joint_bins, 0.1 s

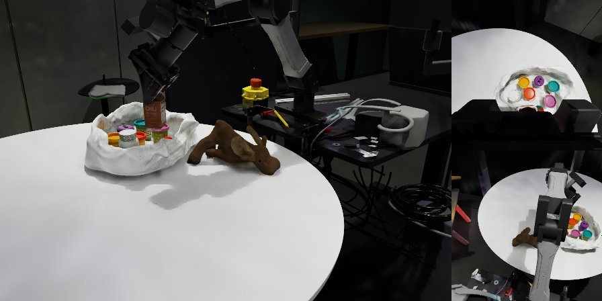R joints 8 127 119 -57 36 50, 505 -5 162, 41 -54 -74, -78 -63 3, 40. Camera 918 874 414, -54 -76 -37, -82 58 0

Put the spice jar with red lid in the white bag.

128 128 128 128 128 128 0
